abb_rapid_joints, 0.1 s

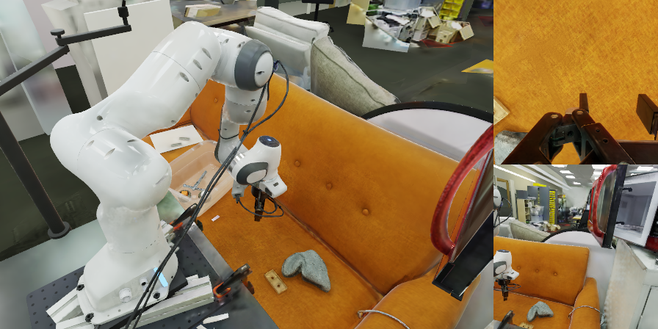R joints 16 61 4 -118 21 176 37, 457 149 128, -6 6 -100, 67 75 1, 52. Camera -60 -482 1030, 46 63 -63, 81 -59 0
MoveAbsJ [15.6,60.6,3.7,-117.8,20.9,176.2,37.2], vmax, fine, tool0;
g_MoveTo 52.2;

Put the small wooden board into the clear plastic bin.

MoveAbsJ [2.7,59.8,8.3,-123.9,25.8,181.7,38.3], vmax, fine, tool0;
g_MoveTo 52.1;
